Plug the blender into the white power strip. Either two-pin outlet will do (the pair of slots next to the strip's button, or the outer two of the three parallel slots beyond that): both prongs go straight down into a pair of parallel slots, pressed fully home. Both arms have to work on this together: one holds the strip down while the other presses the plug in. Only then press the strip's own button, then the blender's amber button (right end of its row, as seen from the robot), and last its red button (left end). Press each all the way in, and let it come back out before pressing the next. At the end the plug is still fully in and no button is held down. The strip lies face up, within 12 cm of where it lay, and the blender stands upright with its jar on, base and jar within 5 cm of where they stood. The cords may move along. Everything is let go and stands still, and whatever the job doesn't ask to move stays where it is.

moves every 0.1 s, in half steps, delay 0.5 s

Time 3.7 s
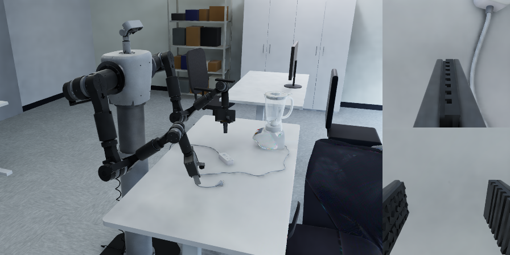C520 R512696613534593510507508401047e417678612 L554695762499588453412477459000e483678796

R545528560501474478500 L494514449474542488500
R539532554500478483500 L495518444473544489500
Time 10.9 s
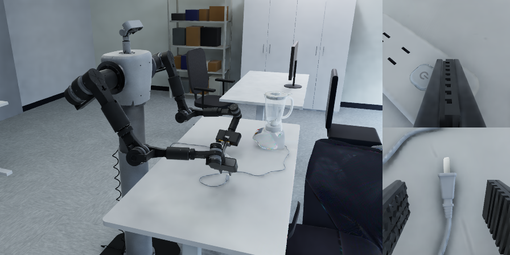C520 R547710657524576560592501462046e443661613 L547713729462557428412500547000e493676809

R509548518500496500494
R503538514501498502490
R501524508501500502492
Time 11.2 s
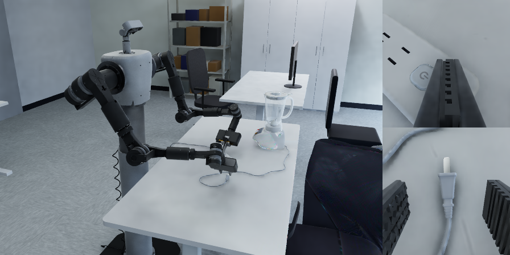C520 R547711657524576560593500463046e444660613 L547713729462557428412500547000e493676809

R501514502500500500491
R500508500500500500492
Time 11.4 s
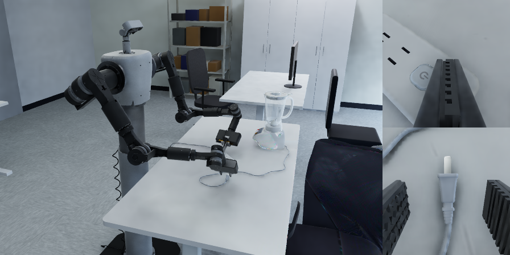C520 R548714658523576560593500464044e445660614 L547713729462557428412500547000e493676809

hold
hold
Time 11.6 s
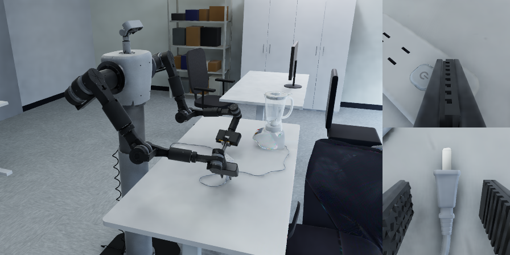C520 R548719660522576561594501466037e446659616 L547713729462557428412500547000e493676809

hold
hold
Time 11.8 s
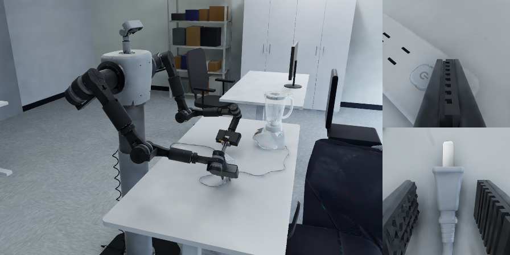C520 R548721661522576561594500466031e447659617 L547713729462557428412500547000e493676809

R501502502500500500472
R499500503500500500472
